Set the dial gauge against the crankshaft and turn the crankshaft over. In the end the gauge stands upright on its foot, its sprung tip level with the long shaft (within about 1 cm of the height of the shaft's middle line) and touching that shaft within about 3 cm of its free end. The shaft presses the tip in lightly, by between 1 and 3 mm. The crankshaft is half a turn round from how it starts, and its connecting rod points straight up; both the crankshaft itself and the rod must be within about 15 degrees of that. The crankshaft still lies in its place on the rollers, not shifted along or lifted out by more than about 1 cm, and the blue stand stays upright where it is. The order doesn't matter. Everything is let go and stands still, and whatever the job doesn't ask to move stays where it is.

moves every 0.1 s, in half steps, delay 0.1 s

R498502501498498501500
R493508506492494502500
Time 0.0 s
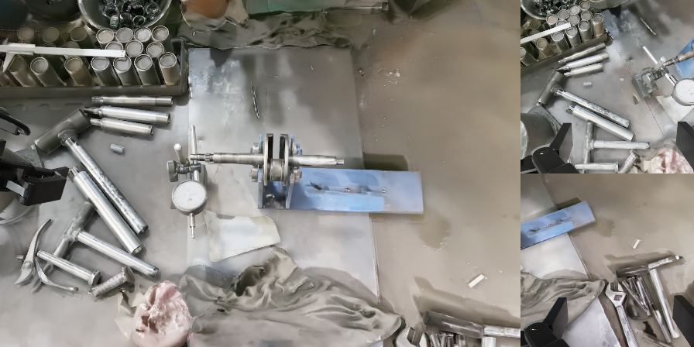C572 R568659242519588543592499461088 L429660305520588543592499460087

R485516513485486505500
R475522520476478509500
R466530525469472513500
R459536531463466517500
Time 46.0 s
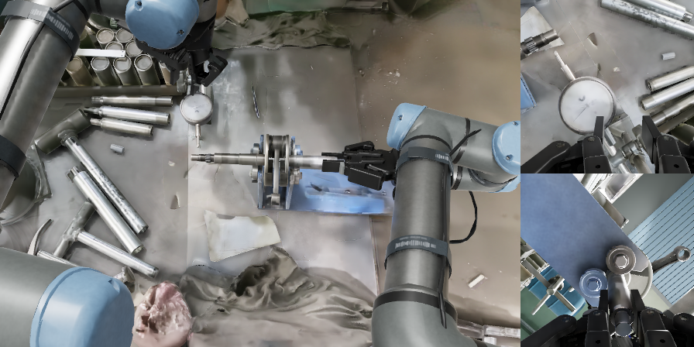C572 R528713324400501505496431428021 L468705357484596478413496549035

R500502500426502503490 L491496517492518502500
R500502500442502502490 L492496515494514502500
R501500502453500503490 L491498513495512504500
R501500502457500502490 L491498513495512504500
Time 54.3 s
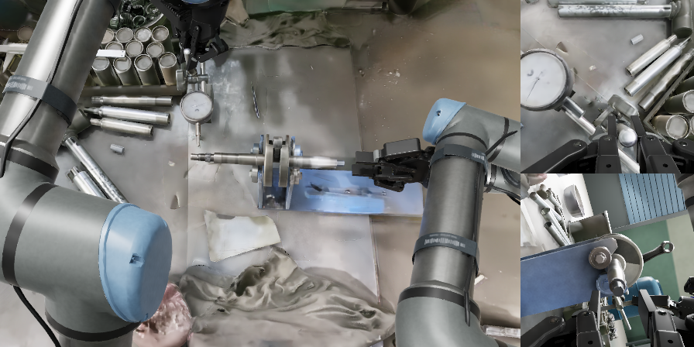C572 R542713323400502505500403524035 L468710369470591471432501573014

L503492497
L503492495
L503492497
L503494497
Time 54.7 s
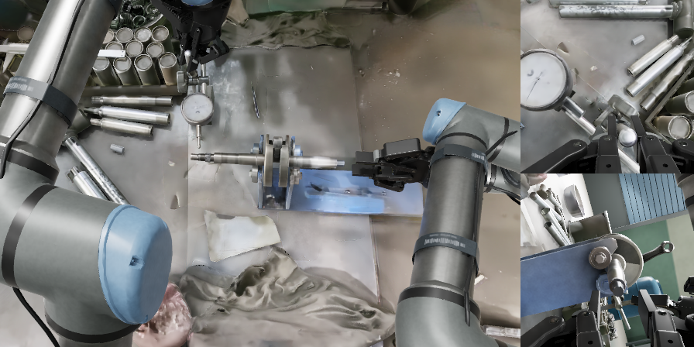C572 R542713323400502505500403524035 L468710369470591471432500573014

L504496499
L503496497
L503498497
L501496498
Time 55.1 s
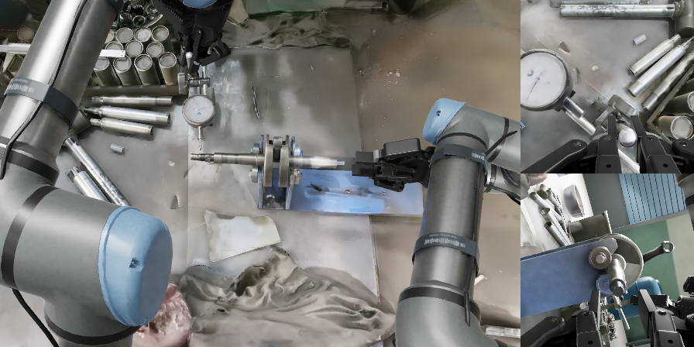C572 R542713323400502505500403524035 L469710368470591471432500573014

L501496498
L501496498
L502494499
L502492499
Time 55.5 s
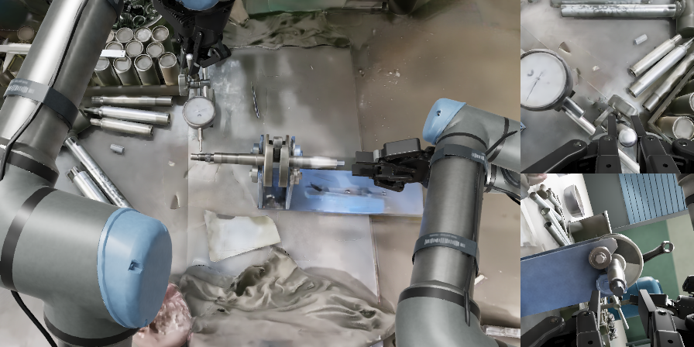C572 R542713323400502505500403524035 L469711368470591472432500573014

L500492500
L500492500
L500494500
hold
hold
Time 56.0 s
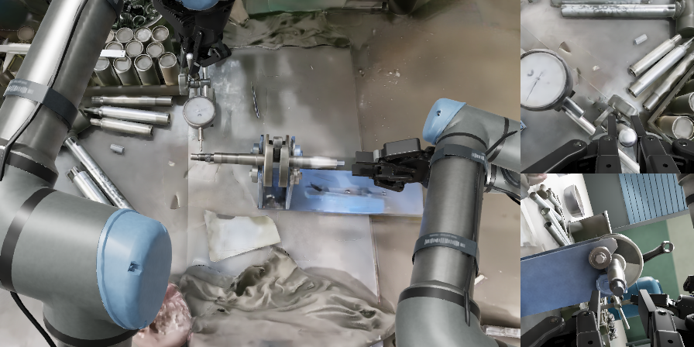C572 R542713323400502505500403524035 L469710368470591472432500573014

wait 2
L500502500
L499504498
L499506498
L499504498
L501502498
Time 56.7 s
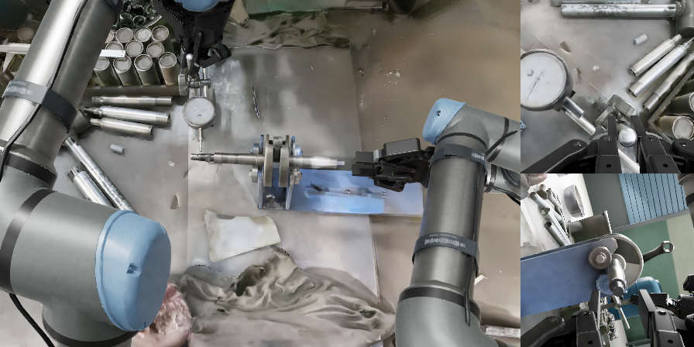C572 R542713323400502505500403524035 L469710368470591472432500573014

L500502494
L500502494
L500502494
L501500496
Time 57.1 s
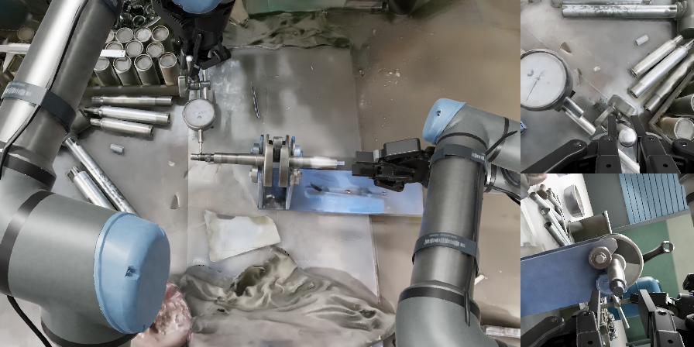C572 R542713323400502505500403524035 L469710367470591472432500573014

L500502494
L500502494
L499502496
hold
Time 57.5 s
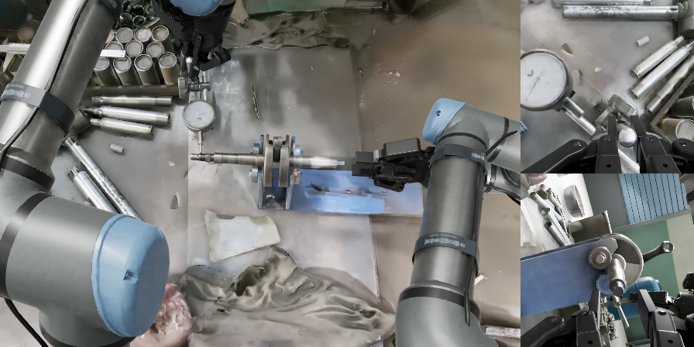C572 R542713323400502505500403524035 L469710366470591472431500573014

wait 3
L501502502
L499502504
L500500506
L500502506
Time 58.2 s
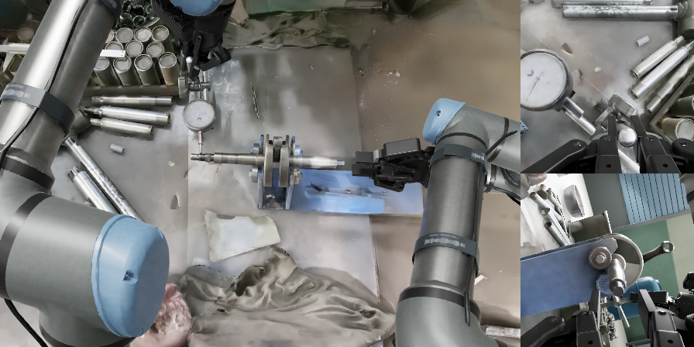C572 R542713323400502505500403524035 L469710366471591472432500573014

L498502507
L498504507
L497502505
hold
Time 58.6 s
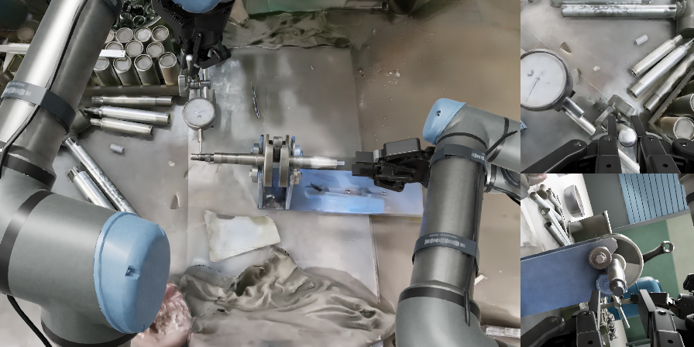C572 R542713323400502505500403524035 L469710367471591472432500573014

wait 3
L500502500502500499490
L499502498
L501500496
L500496494
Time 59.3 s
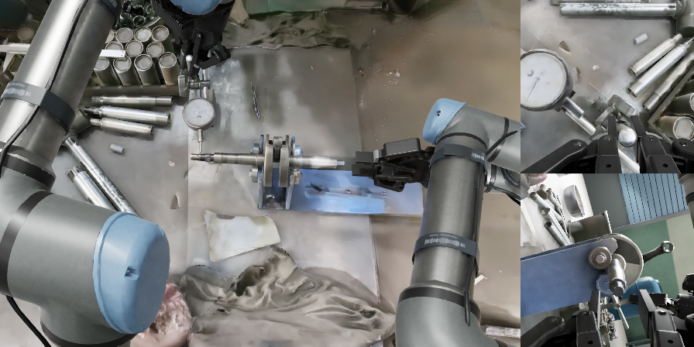C572 R542713323400502505500403524035 L469711367471592473432500573014

L502498493
L502498493
L502498493
L502498493
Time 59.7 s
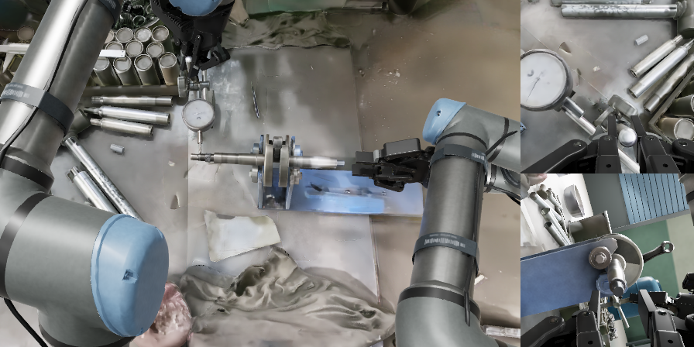C572 R542713323400502505500403524035 L469710366471592473432500573014

L503500495
hold
hold
hold
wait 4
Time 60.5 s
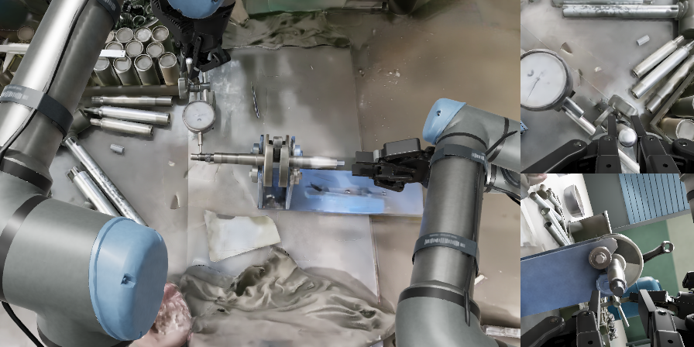C572 R542713323400502505500403524035 L469710366471592473432500573014

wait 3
L500504500
L500506500
L500506500
L500504500
hold
hold
L500504500
L500504500500500500514
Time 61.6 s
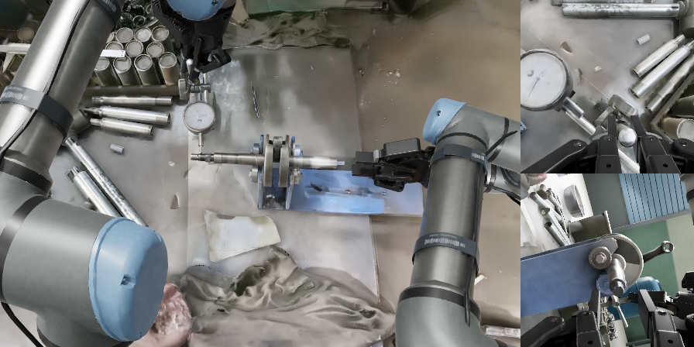C572 R542713323400502505500403524035 L469711366471592473432500573014

L500502500500500500512
L498502499500500500512
L498502501500500500505
hold
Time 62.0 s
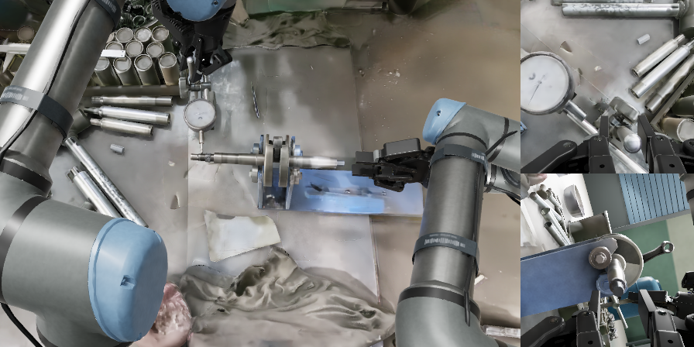C572 R542713323400502505500403524035 L469711366471592473432500573026

hold
hold
hold
L501470502500500500523
L503438503500500500523
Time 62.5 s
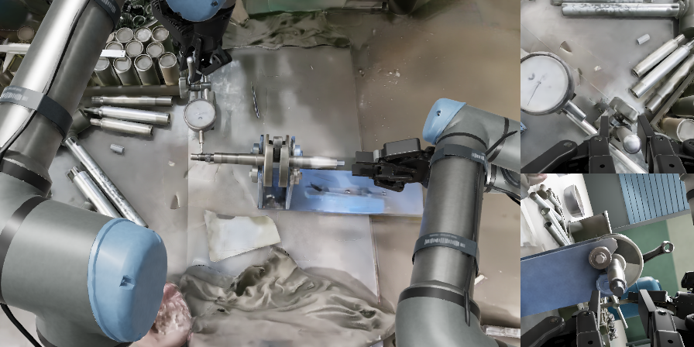C572 R542713323400502505500403524035 L469710366471592473432500573027

L505412503500500500540
L505412503500500500540
L504444501500500500537
L504476501500500500525
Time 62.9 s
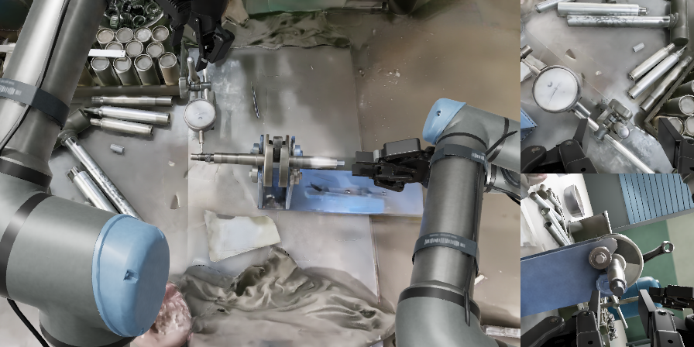C572 R542713323400502505500403524035 L469695367471592474432499573073

L501502498498500501514
hold
hold
hold
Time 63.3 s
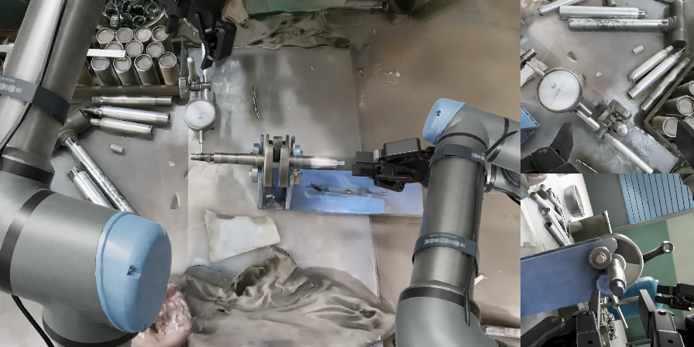C572 R542713323400502505500403524035 L469695366471592473432500573087

hold
hold
hold
hold
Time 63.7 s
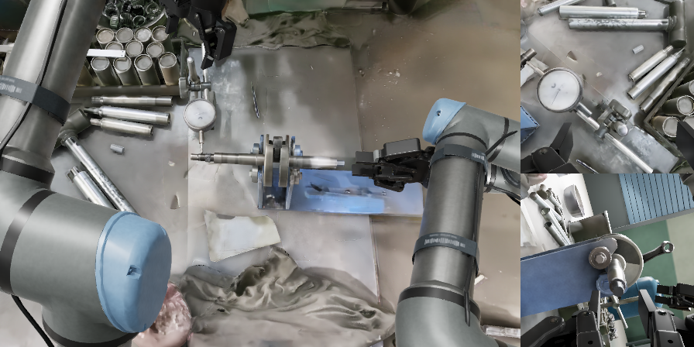C572 R542713323400502505500403524035 L469695366471592473432500573087

hold
hold
hold
hold
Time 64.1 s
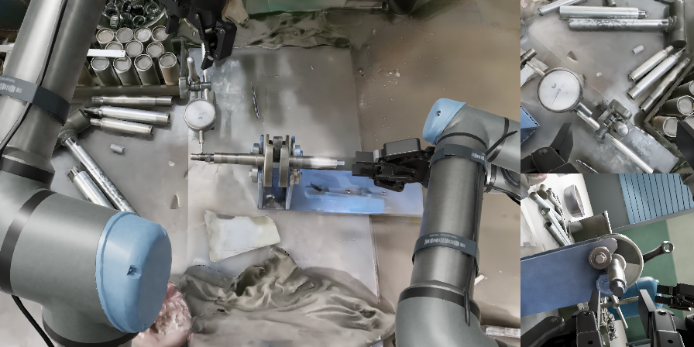C572 R542713323400502505500403524035 L470695366471592473432500573087

hold
hold
hold
hold
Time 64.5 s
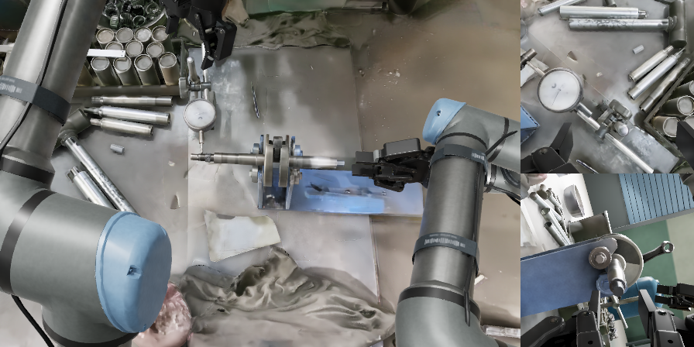C572 R542713323400502505500403524035 L470695366471592473432500573087

done
